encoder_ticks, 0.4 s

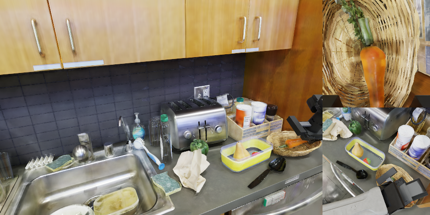R joints -31 140 119 -42 -10 -101, 497 -317 55, 46 -8 -89, 84 -29 46, 37. Camera -3 607 532, 89 -32 -33, -36 -93 -6
1693,3645,3396,1567,1937,896,37

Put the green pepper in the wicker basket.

1699,3618,3534,1445,1929,911,41
